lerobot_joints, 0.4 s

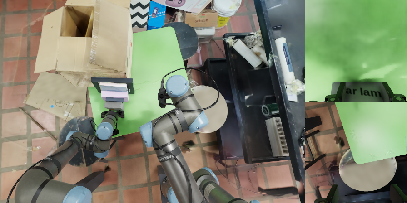R joints -70 -82 -95 -101 76 -62, 442 -356 378, -3 -25 -97, 99 -13 1, 75. L joints -109 -114 -129 1 95 169, 493 13 59, 45 -6 -89, 12 99 -1, 54. Camera 286 -150 1270, 20 -7 -98, -10 -99 5
{"right_j1.pos": -70.1, "right_j2.pos": -82.1, "right_j3.pos": -95.2, "right_j4.pos": -100.7, "right_j5.pos": 75.9, "right_j6.pos": -61.5, "right_grip.pos": 86, "left_j1.pos": -109.3, "left_j2.pos": -114.4, "left_j3.pos": -129.0, "left_j4.pos": 1.2, "left_j5.pos": 94.9, "left_j6.pos": 168.5, "left_grip.pos": 62}

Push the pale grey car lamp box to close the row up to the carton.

{"right_j1.pos": -70.1, "right_j2.pos": -82.1, "right_j3.pos": -95.2, "right_j4.pos": -100.7, "right_j5.pos": 75.9, "right_j6.pos": -61.5, "right_grip.pos": 86, "left_j1.pos": -109.2, "left_j2.pos": -114.9, "left_j3.pos": -128.2, "left_j4.pos": 0.9, "left_j5.pos": 94.8, "left_j6.pos": 168.6, "left_grip.pos": 62}
